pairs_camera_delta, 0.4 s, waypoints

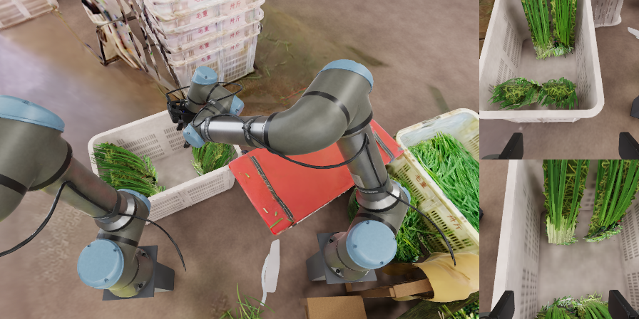R -231 -84 1067, -41 61 68, -41 -79 45, 88. L -701 25 826, 53 18 83, 42 79 -44, 88. Camera 1387, -2 -48 -88

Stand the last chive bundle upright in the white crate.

R: position x=-1 y=-4 z=-6 rotation rx=-0.3 ry=-0.8 rz=+0.4 | L: position x=+1 y=-1 z=+0 rotation rx=+0.0 ry=-0.1 rz=+0.1
